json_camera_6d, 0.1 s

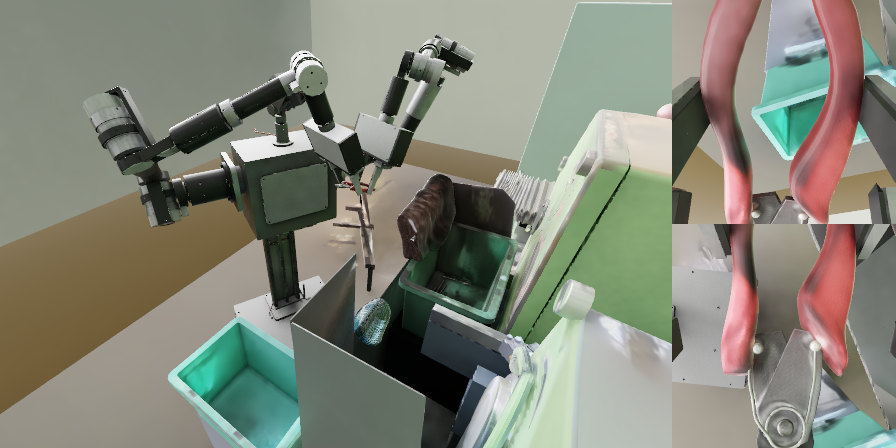R 31 -99 804, 31 65 69, 55 47 -69, 73. L 70 -99 831, -29 88 38, 55 47 -68, 47. Base. Head 24 39. Camera 930, 0 -83 -56
{"right": {"position": [0.031, -0.099, 0.804], "rotation": [0.777, -0.592, 0.214, 0.549, 0.471, -0.690], "gripper": 0.073}, "left": {"position": [0.070, -0.099, 0.831], "rotation": [0.782, -0.012, 0.623, 0.553, 0.474, -0.685], "gripper": 0.047}, "base": [0.000, 0.000, 0.000], "head": [0.419, 0.679]}

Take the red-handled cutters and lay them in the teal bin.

{"right": {"position": [0.032, -0.095, 0.807], "rotation": [0.778, -0.590, 0.216, 0.550, 0.474, -0.688], "gripper": 0.030}, "left": {"position": [0.070, -0.099, 0.832], "rotation": [0.782, -0.012, 0.623, 0.553, 0.475, -0.685], "gripper": 0.002}, "base": [0.000, 0.000, 0.000], "head": [0.416, 0.677]}
